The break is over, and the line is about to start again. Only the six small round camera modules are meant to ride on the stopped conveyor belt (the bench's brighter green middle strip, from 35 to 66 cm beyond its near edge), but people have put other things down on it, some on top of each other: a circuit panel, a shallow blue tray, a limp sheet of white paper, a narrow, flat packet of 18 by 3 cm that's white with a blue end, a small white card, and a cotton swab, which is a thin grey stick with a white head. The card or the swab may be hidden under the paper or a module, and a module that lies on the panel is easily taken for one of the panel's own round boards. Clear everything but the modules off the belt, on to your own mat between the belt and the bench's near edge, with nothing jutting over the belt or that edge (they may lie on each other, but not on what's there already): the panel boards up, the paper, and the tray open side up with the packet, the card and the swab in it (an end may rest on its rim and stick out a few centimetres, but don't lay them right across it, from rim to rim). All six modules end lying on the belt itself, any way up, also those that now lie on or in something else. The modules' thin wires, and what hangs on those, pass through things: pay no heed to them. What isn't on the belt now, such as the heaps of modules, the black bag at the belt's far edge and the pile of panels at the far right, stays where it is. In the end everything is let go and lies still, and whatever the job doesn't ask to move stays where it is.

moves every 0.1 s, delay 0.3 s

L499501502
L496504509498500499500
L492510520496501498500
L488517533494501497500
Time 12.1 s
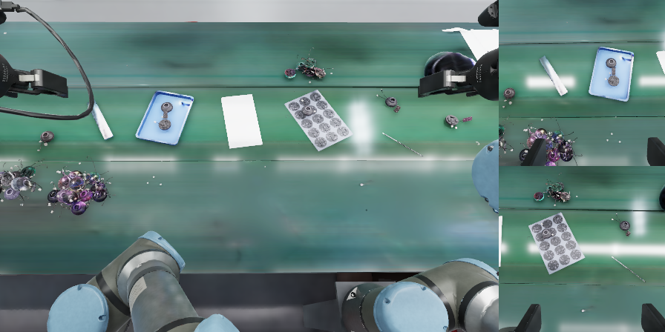C563 R594612346498587549600500503088 L406611344500588548600500501087

L486525543493501497500
L487534553491501497500
L491545561489502497500
L497557568488502498500
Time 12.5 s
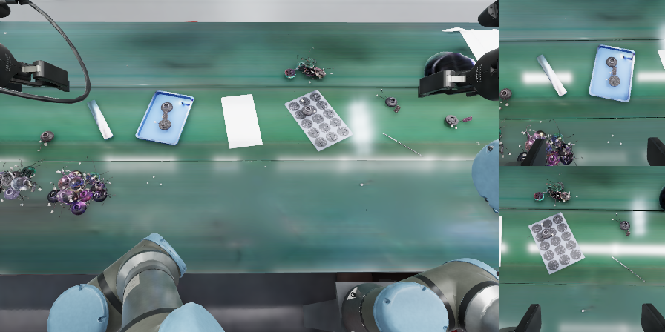C563 R594612346498587549600500503088 L403616352503590543600497500087

L505568572488502499500
L513579573488502500500
L522588571488503501500
L530596566487503502500
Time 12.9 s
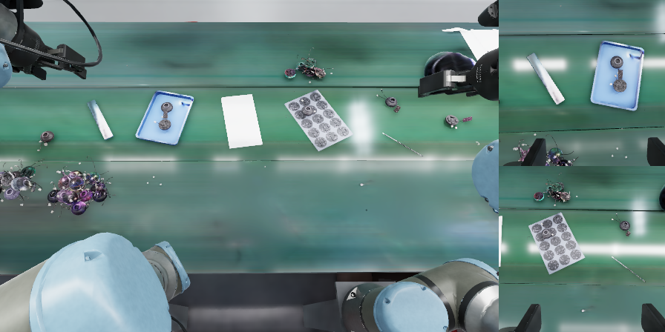C563 R594612346498587549600500503088 L400633374507595531600494498087

L537599557488503503500
L541598547489503503500
L543595537491503503500
L540586528492502504500
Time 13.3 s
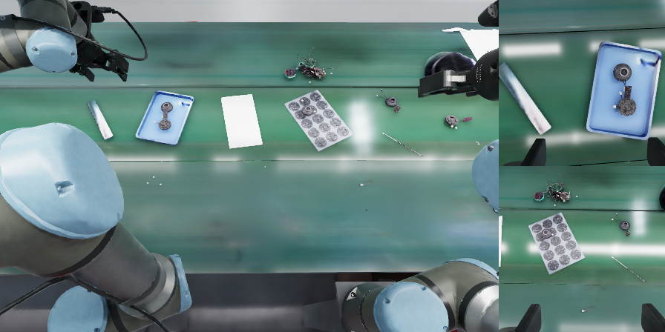C563 R594612346498587549600500503088 L409665399506599515600494496087

L535573519494502504500
L527556512495501503500
L517535506497501502500
L507516503
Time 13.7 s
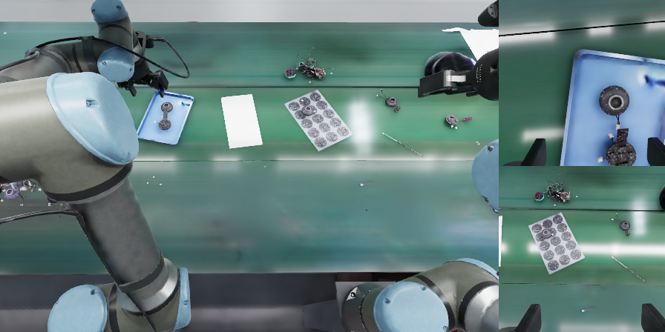C563 R594612346498587549600500503088 L423699412502600503600498493087

L502504502
hold
hold
hold
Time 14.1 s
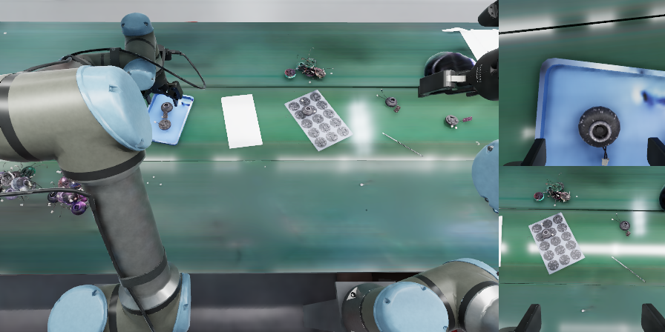C563 R594612346498587549600500503088 L429710414500600500600500492087

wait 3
L501502501500500500468
L502503502500500500468
L502504502500500500469
L502504502500500500485
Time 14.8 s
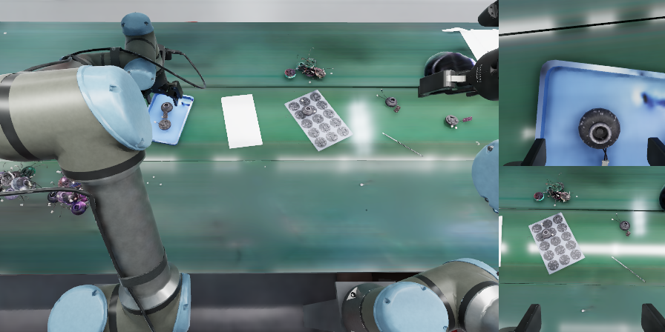C563 R594612346498587549600500503088 L429711415500600500600500492087

L502504502
L502503503
L501503502
L501503501
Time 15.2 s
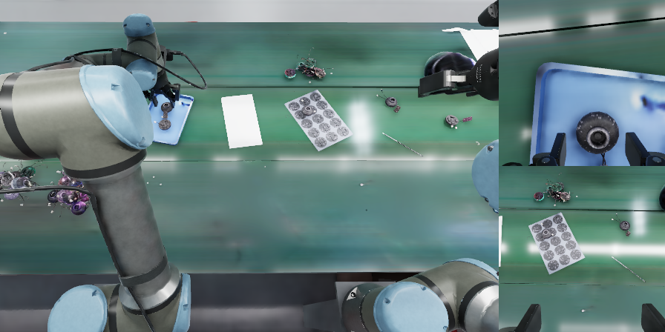C563 R594612346498587549600500503088 L430712415500600499600500492056

L500503500
L500503499
L500503499
L500504499
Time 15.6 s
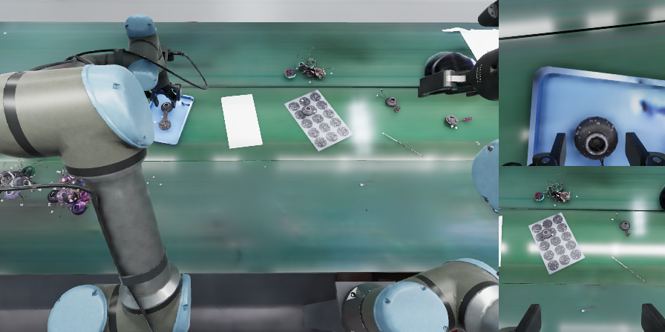C563 R594612346498587549600500503088 L431713416500600500600500492056

L500504500
L500504499
L500503500
L500503500
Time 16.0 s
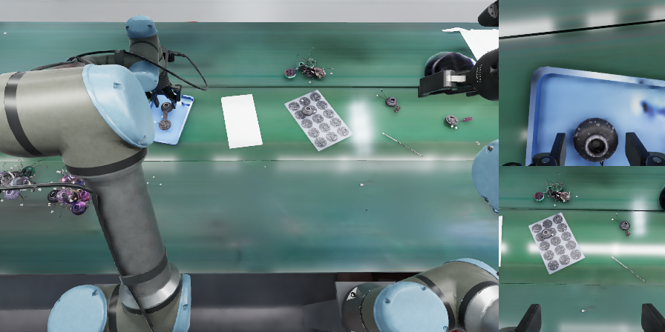C563 R594612346498587549600500503088 L431714416500600500600500492056

L500503500
L500503500
L500502499
hold
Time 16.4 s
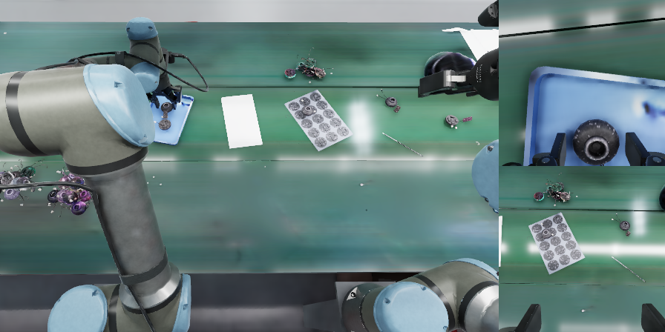C563 R594612346498587549600500503088 L431715416500600499600500492056

hold
hold
hold
L500500500500500500474
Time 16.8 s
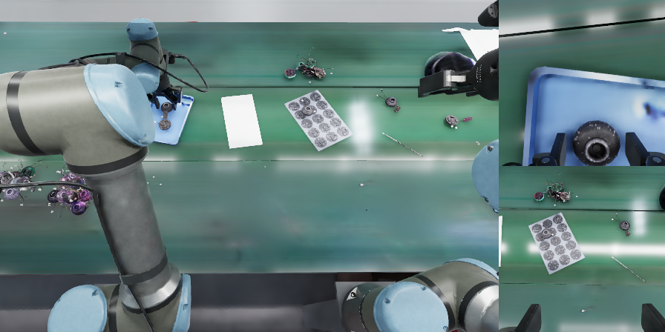C563 R594612346498587549600500503088 L431716416500600499600500492056

L500500500500500500474
L500500500500500500474
L500500500500500500489
L500500500500500500489
L500500500500500500489
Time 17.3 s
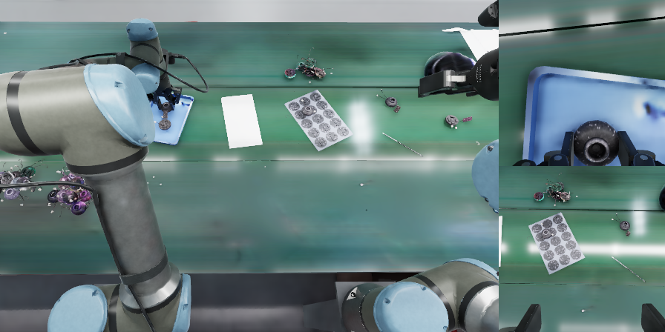C563 R594612346498587549600500503088 L431716416500600499600500492041

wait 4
L500492500
L500484500
L487467503
L475455507
L477466506
L491484503
hold
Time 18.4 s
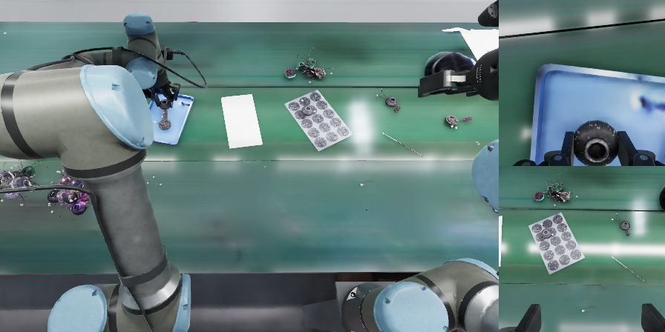C563 R594612346498587549600500503088 L428709416500600499600500492041

hold
L469510510
L410531523
L384542525
L422529513
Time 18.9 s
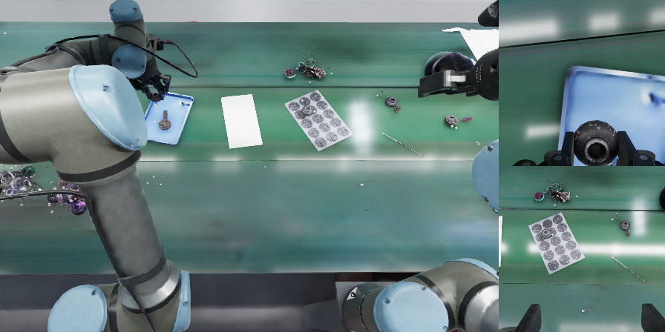C563 R594612346498587549600500503088 L424703417500600499600500492041

L476510503
hold
hold
hold
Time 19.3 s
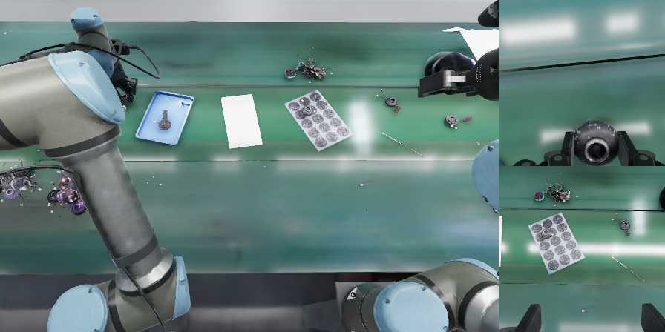C563 R594612346498587549600500503088 L394714423500600499600500492041

hold
L500502500
L500502500
L500503500
L500502500
L500503500
L500503499
L500503499
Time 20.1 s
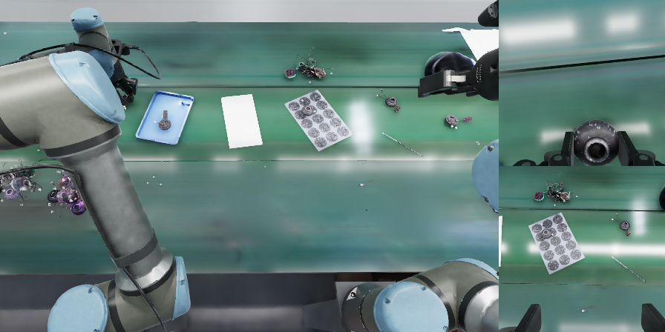C563 R594612346498587549600500503088 L394714424500600499600500492041

L500504499
L500504500
L500504499
L500503499
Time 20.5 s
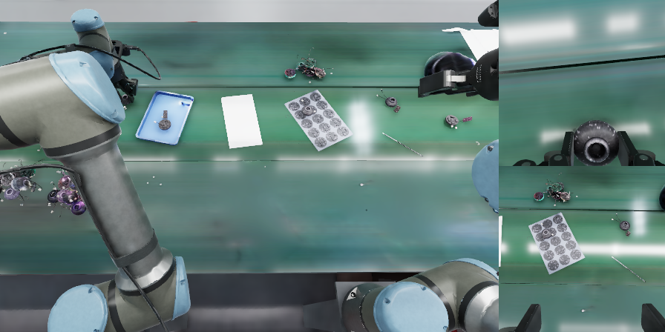C563 R594612346498587549600500503088 L394715424500600500600500492041

L500503499
L500502500
hold
hold
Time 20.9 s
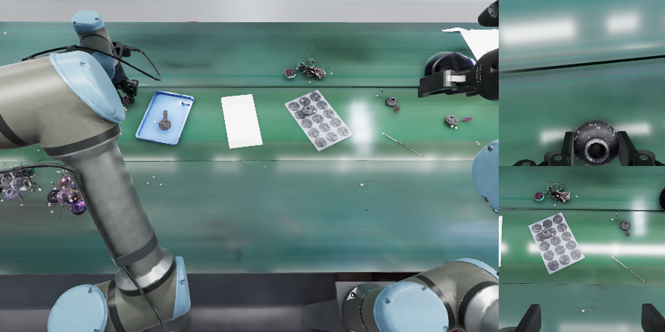C563 R594612346498587549600500503088 L394716424500600500600500492041

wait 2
L500501499500500500515
L500500500500500500515
L500500500500500500515
L500499500500500500507
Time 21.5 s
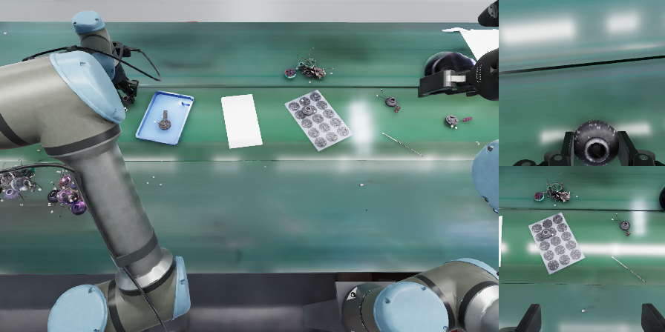C563 R594612346498587549600500503088 L394716424500600499600500492041

L500491500
L500482500
L505474497
L510472494
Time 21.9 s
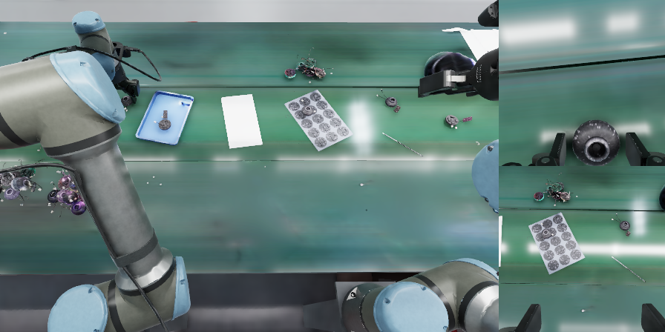C563 R594612346498587549600500503088 L394716424500600499600500492056

L509481494
L504491497
L500498500
hold
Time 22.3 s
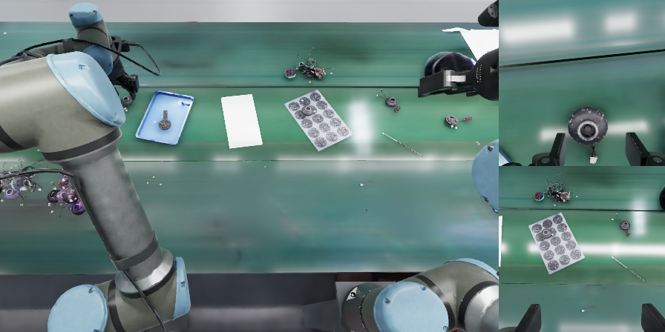C563 R594612346498587549600500503088 L396709422500600499600500492056

hold
hold
hold
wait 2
L511500494
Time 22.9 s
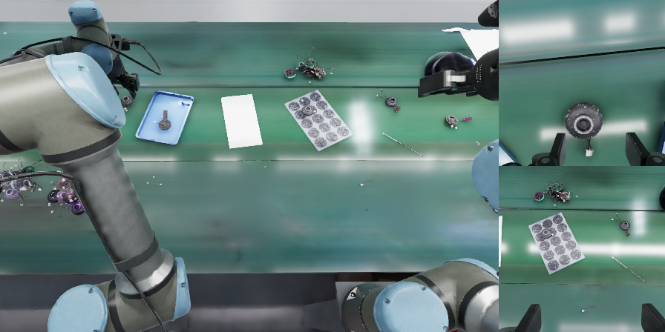C563 R594612346498587549600500503088 L396708422500600499600500492056

L539502477
L572505455
L589507438
L583507434
L557505449
L527503475
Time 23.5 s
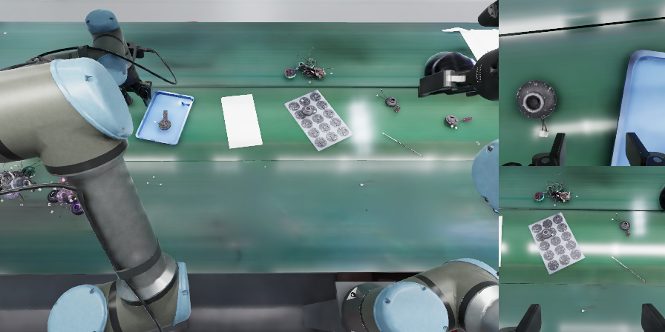C563 R594612346498587549600500503088 L413709411500600499600500492056

L507501494
hold
hold
hold
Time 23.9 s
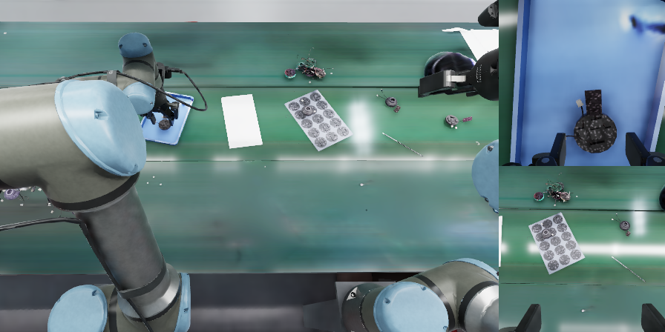C563 R594612346498587549600500503088 L431710396500600499600500492056

L500503501
L500505501
L500506502
L500506501
L501506501
L501505501
L501505500
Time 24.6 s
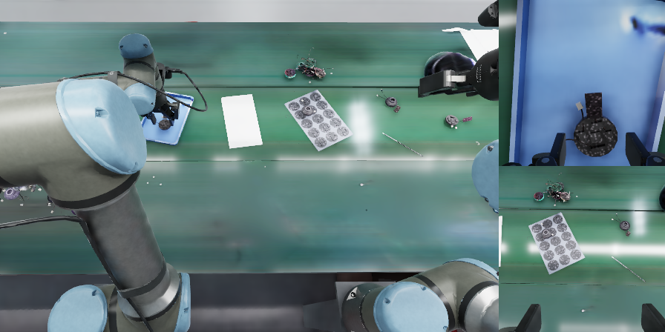C563 R594612346498587549600500503088 L431711396500600500600500492056

L500504500
L500505500
L500505499
L500505499
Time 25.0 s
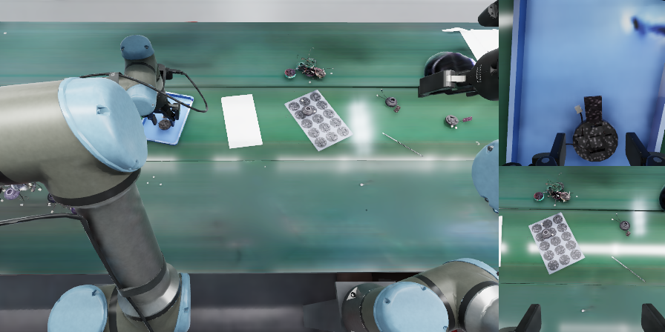C563 R594612346498587549600500503088 L432712397500600500600500492056

L500505499
L500505499
L500505499
L500505499
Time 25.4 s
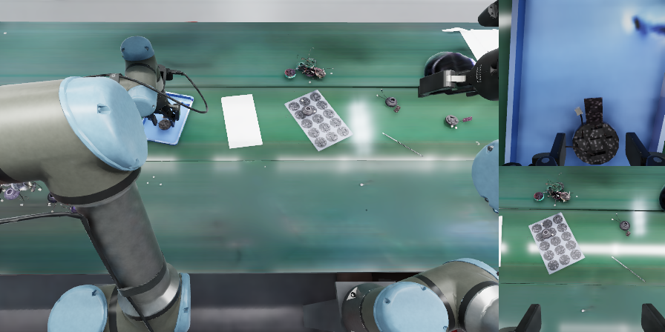C563 R594612346498587549600500503088 L432713397500600500600500492056

L500505499
L500505499
L500504499
L500503499
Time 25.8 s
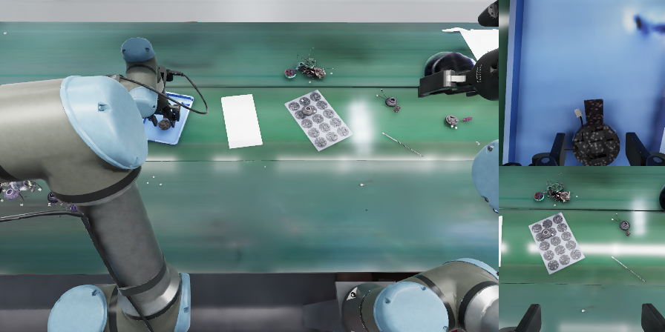C563 R594612346498587549600500503088 L432714397500600500600500492056

L500502499
L500502499
hold
hold
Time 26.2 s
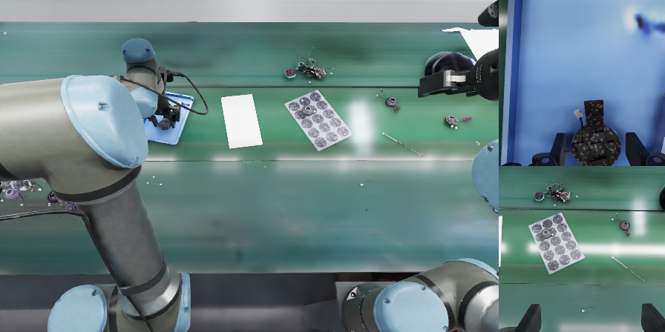C563 R594612346498587549600500503088 L432715397500600500600500492056

hold
L500500500500500500474
L500500500500500500474
L500500500500500500474
L500500500500500500489
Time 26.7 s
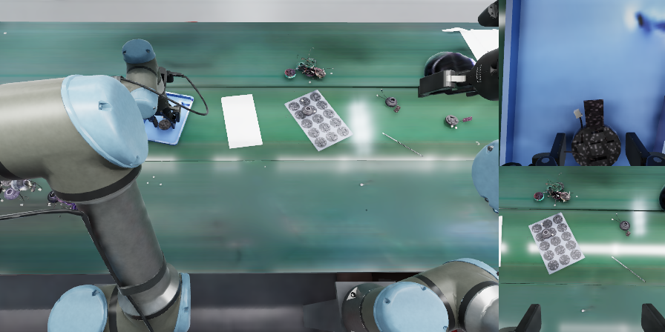C563 R594612346498587549600500503088 L432715396500600499600500492056

L500500500500500500489
L500500500500500500489
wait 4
L500492500
L500484500
L487467504
L475455508
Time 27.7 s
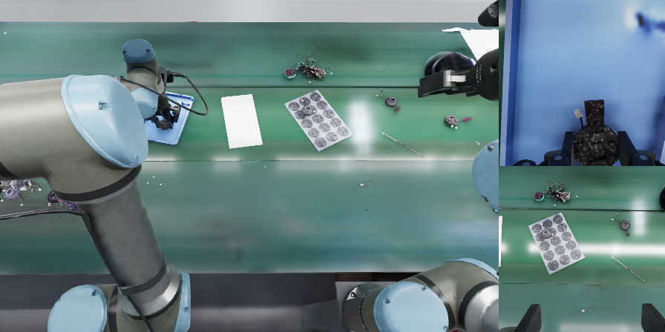C563 R594612346498587549600500503088 L432715396500600499600500492041

L478466507
L491484503
L500498501
hold
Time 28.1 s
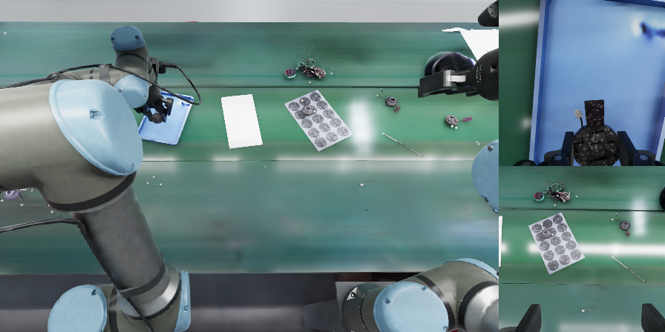C563 R594612346498587549600500503088 L427705397500600499600500492041

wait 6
L469510510
L409532525
L382542527
L421531514
L476511502
